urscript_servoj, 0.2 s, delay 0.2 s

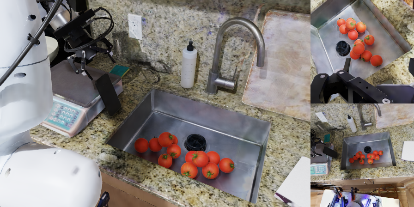R joints 17 16 29 -109 -36 87 0, 433 224 371, 1 -70 -71, -85 36 -37, 89. Camera -92 -307 825, 66 41 -63, 53 -85 0
servoj([0.3031, 0.2742, 0.4974, -1.9033, -0.6246, 1.5189, -0.0021])
rq_move(0)

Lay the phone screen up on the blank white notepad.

servoj([0.5620, 0.7743, 0.4827, -1.3645, -0.8982, 1.1182, -0.4687])
